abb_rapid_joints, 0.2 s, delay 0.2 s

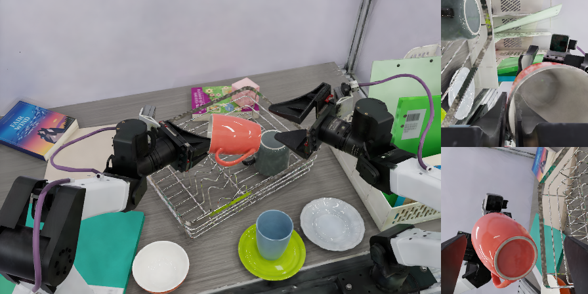R joints 12 50 25 22 -22 73, 285 -141 259, 82 57 -5, 12 -25 -96, 93. L joints -29 84 38 37 31 -78, 295 6 219, 49 -86 -13, -5 -17 98, 6. Camera -348 148 890, 67 -17 -72, -24 -97 0
T_ROB_R: MoveAbsJ [12.1,49.8,24.5,22.2,-22.3,73.0], vmax, fine, tool0;
T_ROB_R: g_MoveTo 92.6;
T_ROB_L: MoveAbsJ [-29.4,84.0,38.2,36.9,31.1,-77.7], vmax, fine, tool0;
T_ROB_L: g_MoveTo 5.6;

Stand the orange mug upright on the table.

T_ROB_R: MoveAbsJ [8.7,60.2,36.4,1.5,-29.9,45.2], vmax, fine, tool0;
T_ROB_L: MoveAbsJ [-36.3,70.0,46.9,-3.8,18.5,-56.4], vmax, fine, tool0;
T_ROB_L: g_MoveTo 0.0;
